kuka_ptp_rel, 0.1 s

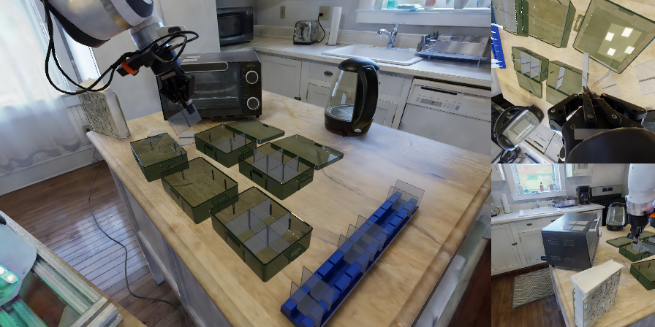R joints -68 8 69 -136 -43 136 32, 513 -58 126, 10 -36 -93, -1 93 -36, 2. Camera 9 -560 384, 71 45 -54, 52 -85 -4

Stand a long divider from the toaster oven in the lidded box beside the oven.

PTP_REL {A1 -0.64, A2 1.89, A3 -0.74, A4 1.57, A5 0.98, A6 -0.07, A7 -0.49}
GRIP(0.0)
